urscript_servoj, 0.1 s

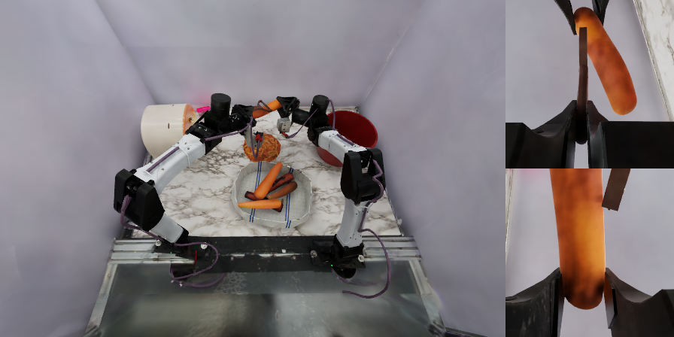R joints 15 119 88 25 -50 -90, 549 -45 253, 41 91 -6, 11 2 99, 37. L joints -27 91 78 -7 20 98, 447 59 306, 64 -69 -33, -20 26 -94, 10. Camera -110 16 853, 49 3 -87, 7 -100 0
servoj([0.2654, 2.0723, 1.5286, 0.4405, -0.8797, -1.5671]) # right
rq_move(150) # right
servoj([-0.4626, 1.5857, 1.3578, -0.1200, 0.3425, 1.7117]) # left
rq_move(228) # left

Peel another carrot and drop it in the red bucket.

servoj([0.2575, 2.0669, 1.5285, 0.4452, -0.8530, -1.5653]) # right
rq_move(255) # right
servoj([-0.4259, 1.5092, 1.2612, -0.1659, 0.3567, 1.7099]) # left
rq_move(255) # left
